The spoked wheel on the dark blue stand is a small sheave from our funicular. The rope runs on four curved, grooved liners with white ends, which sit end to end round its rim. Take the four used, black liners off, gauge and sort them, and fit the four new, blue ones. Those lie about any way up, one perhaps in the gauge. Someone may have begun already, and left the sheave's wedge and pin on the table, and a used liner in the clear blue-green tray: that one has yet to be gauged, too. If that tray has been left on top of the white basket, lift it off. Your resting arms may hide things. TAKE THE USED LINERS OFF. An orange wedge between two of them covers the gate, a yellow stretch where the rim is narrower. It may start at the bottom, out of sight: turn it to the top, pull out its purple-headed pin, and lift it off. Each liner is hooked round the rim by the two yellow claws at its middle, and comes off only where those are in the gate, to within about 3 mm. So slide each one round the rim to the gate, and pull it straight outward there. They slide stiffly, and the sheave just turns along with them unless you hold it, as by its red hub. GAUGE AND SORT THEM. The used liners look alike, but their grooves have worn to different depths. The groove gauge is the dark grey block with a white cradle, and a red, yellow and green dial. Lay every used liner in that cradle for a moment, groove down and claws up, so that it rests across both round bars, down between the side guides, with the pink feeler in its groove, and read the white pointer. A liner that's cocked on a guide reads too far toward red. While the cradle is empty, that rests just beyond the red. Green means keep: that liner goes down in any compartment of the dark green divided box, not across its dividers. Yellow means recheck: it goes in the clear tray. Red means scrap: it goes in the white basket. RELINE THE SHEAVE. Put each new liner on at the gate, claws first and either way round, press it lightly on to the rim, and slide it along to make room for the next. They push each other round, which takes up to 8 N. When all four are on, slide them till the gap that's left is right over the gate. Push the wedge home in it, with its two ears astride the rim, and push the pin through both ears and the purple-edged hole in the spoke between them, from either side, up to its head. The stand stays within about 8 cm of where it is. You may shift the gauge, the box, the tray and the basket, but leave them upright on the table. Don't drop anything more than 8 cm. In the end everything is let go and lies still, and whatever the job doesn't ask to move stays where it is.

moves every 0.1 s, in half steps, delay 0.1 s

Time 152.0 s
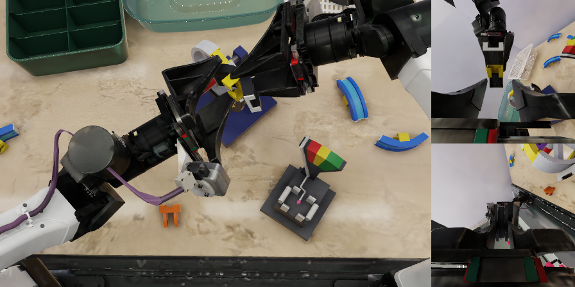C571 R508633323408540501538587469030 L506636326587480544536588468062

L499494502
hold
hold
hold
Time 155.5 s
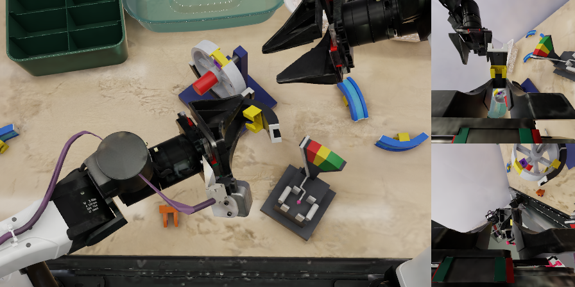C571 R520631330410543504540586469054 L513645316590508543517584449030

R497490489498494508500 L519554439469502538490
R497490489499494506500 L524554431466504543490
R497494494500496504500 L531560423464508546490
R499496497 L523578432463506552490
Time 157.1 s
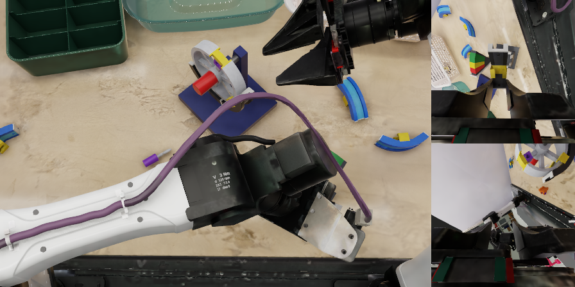C571 R519629328408540501538587469054 L529665292554584506457534416030

L446562485473516570490
L461558496478516559490
L477554503481514549490
L486556504486512536490
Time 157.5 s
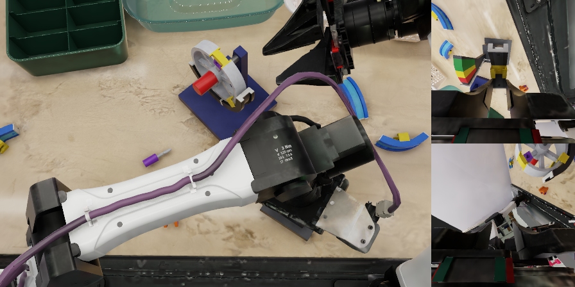C571 R519629328408540501538587469054 L530672293530595495447513416030

L494552503490512525490
L489548498492510518490
L484542495492510514490
L480538498492508514490
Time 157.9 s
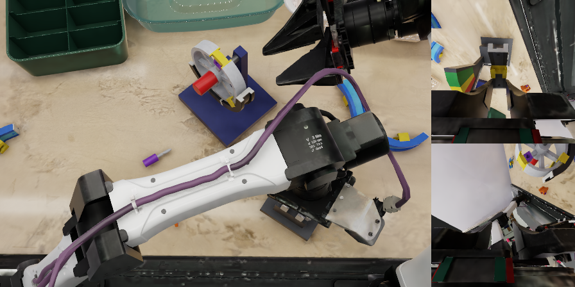C571 R519629328408540501538587469054 L533679296522597492445506417030

L477538496492508514490
L476542493491508516490
L478542490491508516490
L482544492492508514490
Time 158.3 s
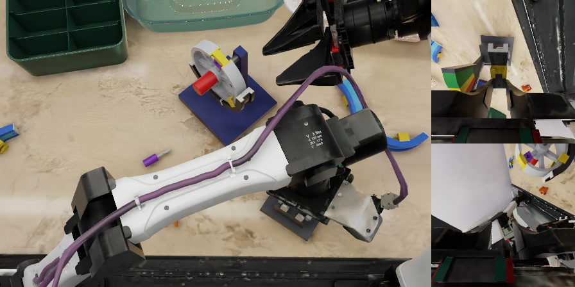C571 R519629328408540501538587469054 L532680297521597492445505417030

L484542495492508514490
L487542499492508514490
L487538499491506511490
L489530498492506509490
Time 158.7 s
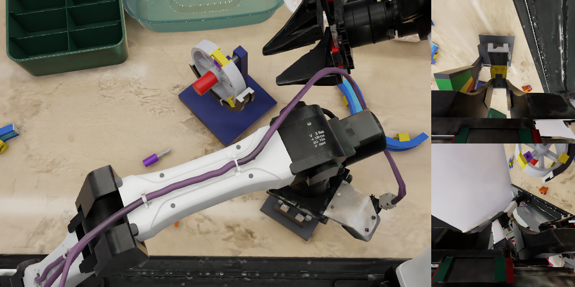C571 R519629328408540501538587469054 L532683298519598491445504417030

L489518496493506508490
L491514492494508506490
L490514490493508508490
L490516490493508508490
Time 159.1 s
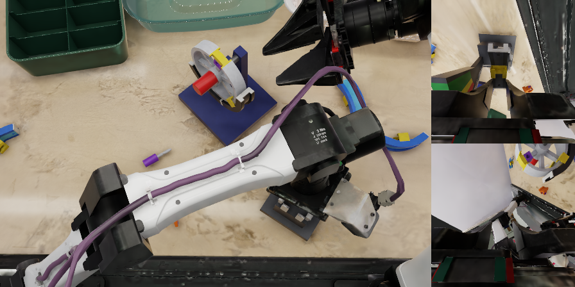C571 R519629328408540501538587469054 L532684299519598491445503416030

L488516489493508508490
L485516489493508508490
L485516489493506508490
L484514491495504509490
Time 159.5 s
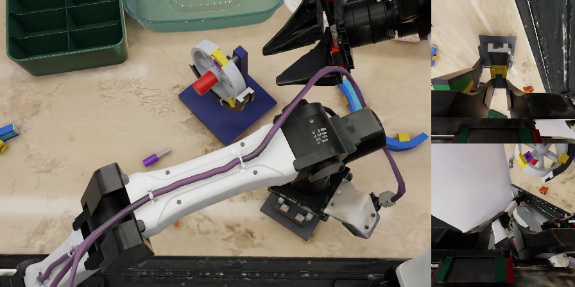C571 R519629328408540501538587469054 L533684299519598491444503417030

L484514491495502509490
L487512495496500507490
L490508497
L494504499
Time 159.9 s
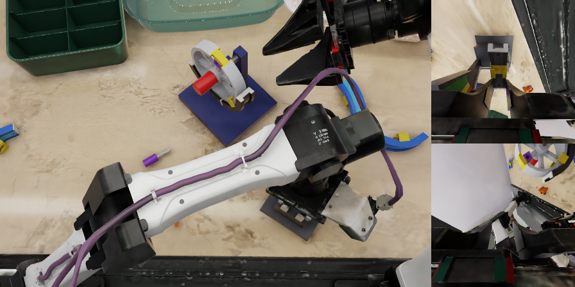C571 R519630328408540501538587469054 L532686298517598488442500418030

hold
hold
hold
L502496501
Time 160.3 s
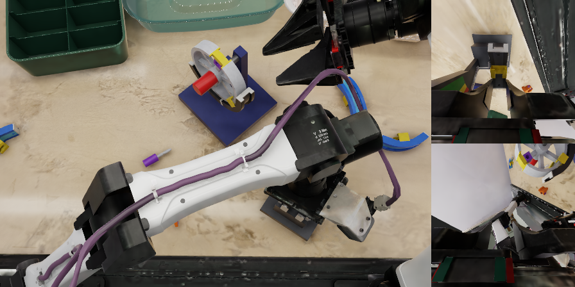C571 R519630328408540501538587469054 L531686297515598488442499418030

L502496501
L502496501
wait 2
L502496501
hold
L503498502
L506498501
L508504502500498496490
L510510503
L508512502
L506512501
L506512501499498497490
L506510501
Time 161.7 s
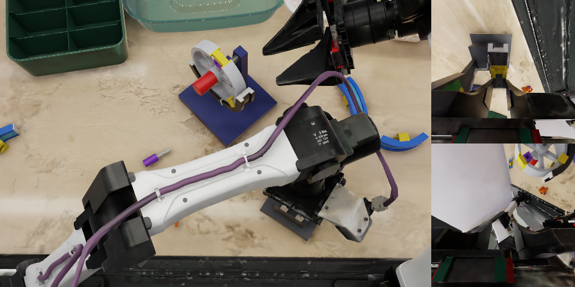C571 R519630328408540501538587469054 L531689297514598487442498418030

L504506498
L504506498
hold
hold
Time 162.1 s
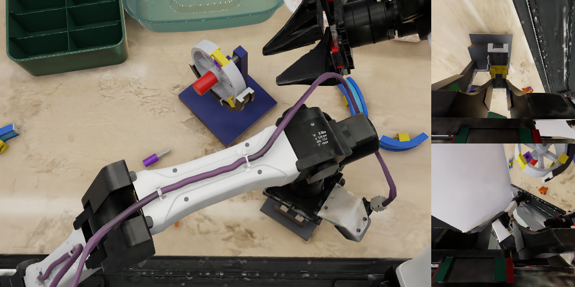C571 R519630328408540501538587469054 L531690298515598487443498418030

hold
hold
hold
hold
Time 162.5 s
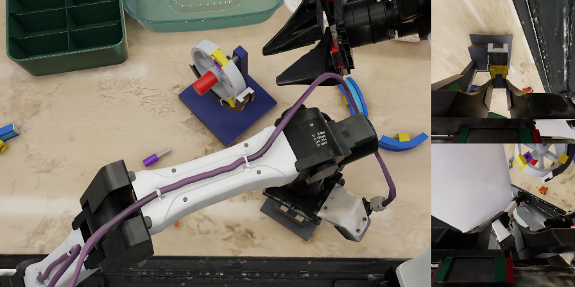C571 R519630328408540501538587469054 L531690298515598487443498418030

hold
hold
R501500503 L500500500499500502514
R500500507497500501500 L500500500499502502513
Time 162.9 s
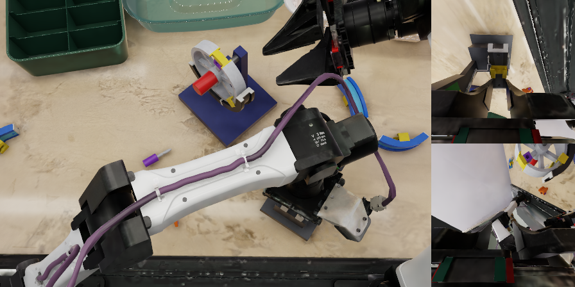C571 R519630328408540501538587469054 L531690297515598487443498418030

R502500524 L498500499499502502511
R502500540 L495502501
R503500534 L489494496499502506500
R504502521498500499500 L483488490497500510500
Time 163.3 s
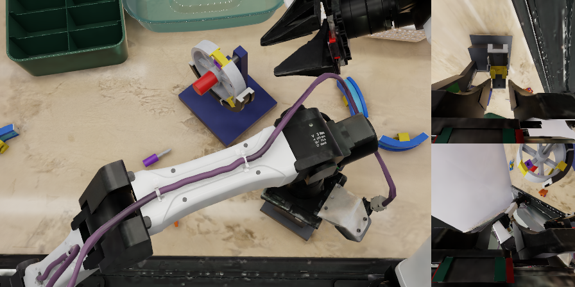C571 R519630333408540501538587470054 L531690297516598487443498418042

R506500501 L491470492499502506500
R504494493 L500452496502504501500
R504494493 L498446511504506493500
R504496493 L485454522505504491500
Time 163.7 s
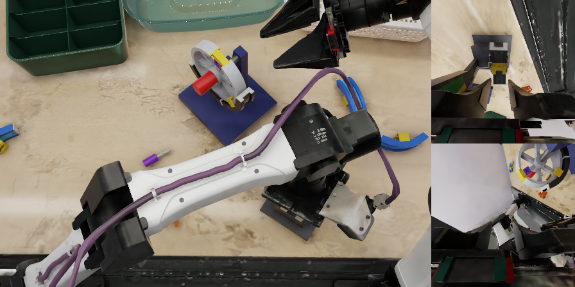C571 R519630335409540501538587469054 L532685297517598487443499418042

R504496493 L475464527506506494500
R504496493 L477462528507506492500
R503496495 L479456525507504492500
R503496495 L479462516507504492500
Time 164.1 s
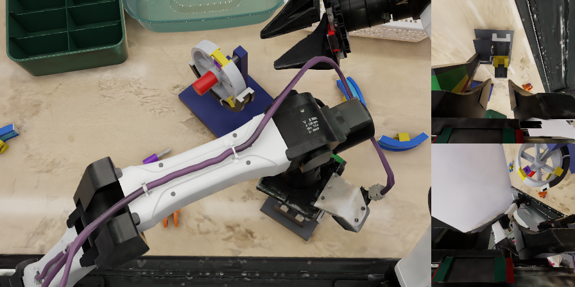C571 R519630334409541501538587469054 L529684300518598487444499417042

R502498497 L478468510505506496500
L478472510505506496500
L480472514505504496500
L479474513505504496500
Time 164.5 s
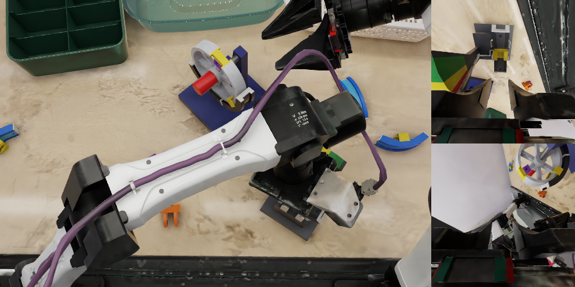C571 R519630334409541501539587469054 L526682301518598487444500417042

L480472514506504494500
L487472511506504494500
L492472509506506494500
L498472508506506494500
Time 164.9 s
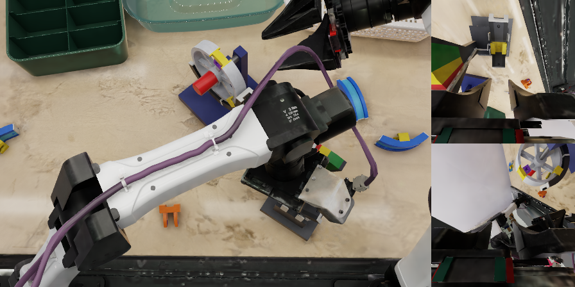C571 R519630334409541501539587469054 L523682302517598487445499416042

L499476506506506494500
L499476506506506494500
L499476506506506494500
L499478506505504496500
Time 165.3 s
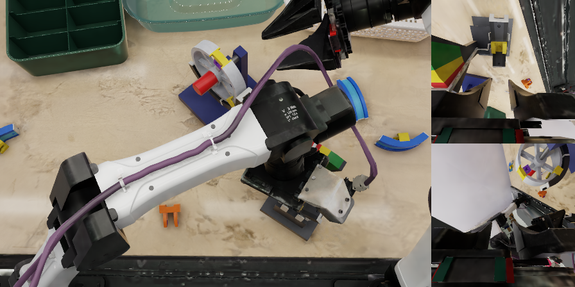C571 R519630334409541501539587469054 L523681302518598488444500417042

L499484506
L498492503
L498498503
hold
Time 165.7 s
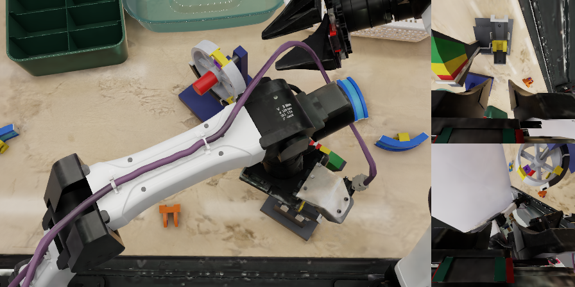C571 R519630334409541501539587469054 L523679303520597489443502418042

hold
hold
hold
hold
hold
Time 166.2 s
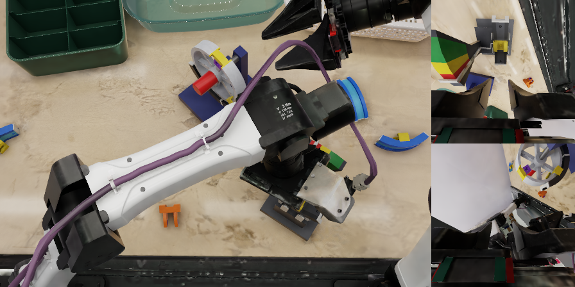C571 R519630334409541501539587469054 L523679303520597489443503418042

hold
hold
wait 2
R499492495500498500506 L503498502500496496508
R499486490498498499506 L507492504503492490508
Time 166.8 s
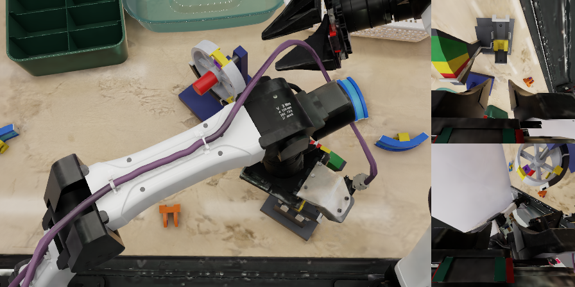C571 R519630334409541500539587469055 L523678303520597490443503418043

R498460487506496497505 L501480503508484479506
R498432487516494496500 L495468501513476470500
R496414495534494497500 L491462504516468461500
R497426505540494495500 L501460514518462453500
